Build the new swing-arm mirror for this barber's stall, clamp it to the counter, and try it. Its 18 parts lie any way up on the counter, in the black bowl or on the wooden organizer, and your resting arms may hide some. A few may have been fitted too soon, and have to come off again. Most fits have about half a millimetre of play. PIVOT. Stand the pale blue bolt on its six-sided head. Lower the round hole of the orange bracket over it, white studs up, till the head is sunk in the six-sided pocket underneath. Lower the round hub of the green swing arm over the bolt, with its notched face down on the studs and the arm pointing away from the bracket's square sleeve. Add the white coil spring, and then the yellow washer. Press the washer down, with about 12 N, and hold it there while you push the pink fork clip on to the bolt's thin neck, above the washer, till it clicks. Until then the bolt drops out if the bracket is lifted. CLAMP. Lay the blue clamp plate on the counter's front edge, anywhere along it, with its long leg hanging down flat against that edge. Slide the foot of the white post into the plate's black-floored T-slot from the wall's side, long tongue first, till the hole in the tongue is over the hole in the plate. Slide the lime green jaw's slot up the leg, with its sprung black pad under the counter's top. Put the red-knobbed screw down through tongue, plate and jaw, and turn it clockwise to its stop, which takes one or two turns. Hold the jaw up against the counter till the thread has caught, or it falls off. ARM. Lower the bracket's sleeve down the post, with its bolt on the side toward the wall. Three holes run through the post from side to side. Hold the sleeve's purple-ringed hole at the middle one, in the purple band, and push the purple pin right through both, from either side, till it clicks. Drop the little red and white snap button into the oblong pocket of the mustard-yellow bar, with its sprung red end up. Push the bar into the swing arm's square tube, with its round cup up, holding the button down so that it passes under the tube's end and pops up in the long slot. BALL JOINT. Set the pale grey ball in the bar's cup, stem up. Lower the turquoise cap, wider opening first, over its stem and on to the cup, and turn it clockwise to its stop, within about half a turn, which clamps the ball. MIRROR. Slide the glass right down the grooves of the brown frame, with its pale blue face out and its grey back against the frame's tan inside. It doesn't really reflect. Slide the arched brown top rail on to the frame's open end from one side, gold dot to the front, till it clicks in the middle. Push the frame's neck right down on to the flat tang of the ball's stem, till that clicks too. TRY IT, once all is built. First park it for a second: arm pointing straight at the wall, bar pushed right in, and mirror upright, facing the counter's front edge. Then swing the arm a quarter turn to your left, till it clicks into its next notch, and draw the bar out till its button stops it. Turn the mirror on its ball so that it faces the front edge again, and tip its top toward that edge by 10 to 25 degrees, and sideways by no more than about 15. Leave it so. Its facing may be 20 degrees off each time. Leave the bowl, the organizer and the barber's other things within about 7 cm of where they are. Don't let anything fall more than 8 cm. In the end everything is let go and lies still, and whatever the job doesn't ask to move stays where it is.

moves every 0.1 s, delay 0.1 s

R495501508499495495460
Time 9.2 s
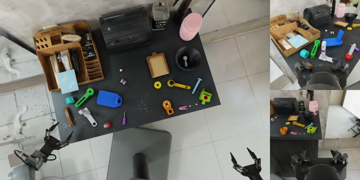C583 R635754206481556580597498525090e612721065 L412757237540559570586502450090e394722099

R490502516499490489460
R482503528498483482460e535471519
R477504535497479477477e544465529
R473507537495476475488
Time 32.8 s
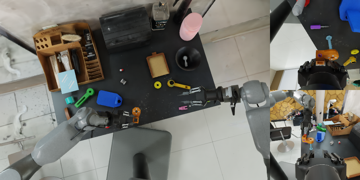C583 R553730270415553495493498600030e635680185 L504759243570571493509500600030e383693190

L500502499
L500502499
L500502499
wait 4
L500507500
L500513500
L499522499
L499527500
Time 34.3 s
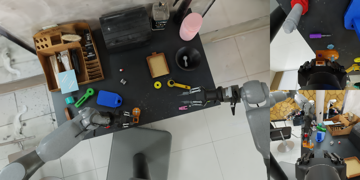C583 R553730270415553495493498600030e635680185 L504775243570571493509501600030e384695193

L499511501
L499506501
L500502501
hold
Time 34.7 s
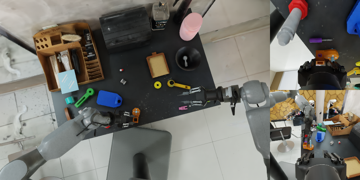C583 R553730270415553495493498600030e635680185 L504778243570571493509501600030e384696194

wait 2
L500502501499500500490
L500504501
L500503501
L500503500
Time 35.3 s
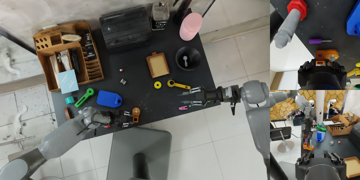C583 R553730270415553495493498600030e635680185 L504779243569572492509501600030e385696195

L500503500
L500504500
L500504501
L499505500
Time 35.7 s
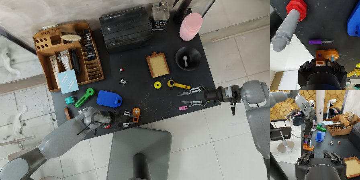C583 R553730270415553495493498600030e635680185 L504780243570571493509501600030e385696195

L500500500
hold
hold
hold
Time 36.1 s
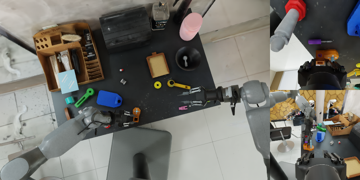C583 R553730270415553495493498600030e635680185 L504780243570571493509501600030e385696195

hold
L500500500500500499520
L501500500501500499520
L500501500500500500516
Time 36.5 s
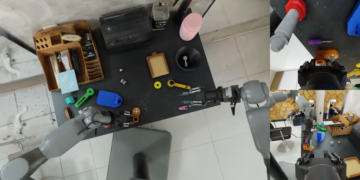C583 R553730270415553495493498600030e635680185 L504780244570571493509501600045e385696195

hold
hold
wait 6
L496496500
L493493501
